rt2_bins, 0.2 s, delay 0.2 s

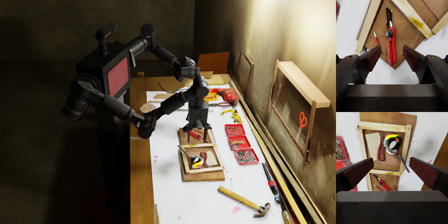R 544 -152 156, 0 0 -100, -86 -52 0, 85. L 480 46 96, 0 0 -100, -51 -86 0, 54. Camera 862 -1473 1265, -28 78 -56, 94 34 0

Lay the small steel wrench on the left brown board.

0 128 128 128 128 128 128 0 157 173 126 125 130 171 90
